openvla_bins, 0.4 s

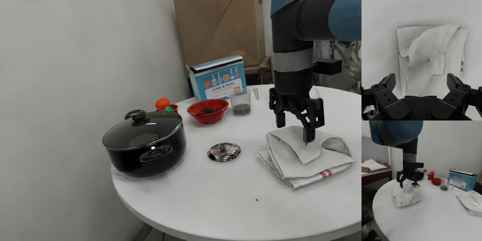R 270 26 534, 21 90 39, 26 33 -91, 85. Camera 365, -22 -90 -38

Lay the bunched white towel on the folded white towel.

131 139 133 128 128 128 255
